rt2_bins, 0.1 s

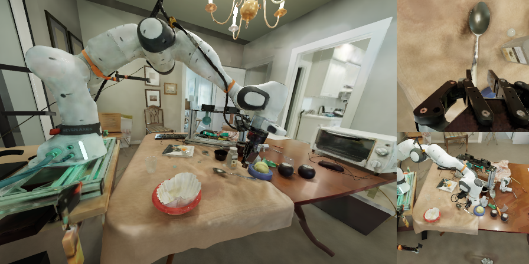R 621 -310 66, -17 13 -98, 63 78 0, 33. Camera 188 -659 323, 46 86 -24, 89 -46 6

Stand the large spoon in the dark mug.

0 128 128 128 128 128 128 156
